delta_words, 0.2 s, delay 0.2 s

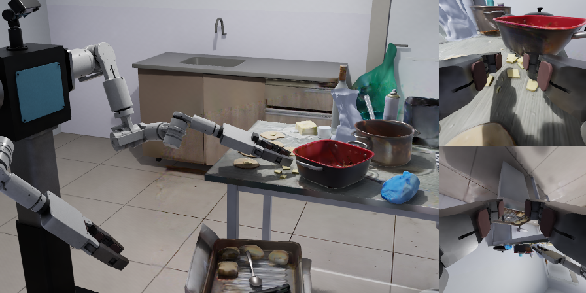R -292 797 1233, 61 74 30, -36 -7 93, 59. L 268 692 1759, 93 37 -1, -2 3 -100, 61. Base. Head 20 57. Camera 734, 0 34 94, 100 0 0

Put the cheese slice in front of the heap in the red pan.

R right 0 tipaway 0 close 2 L right 0 close 2 E500499
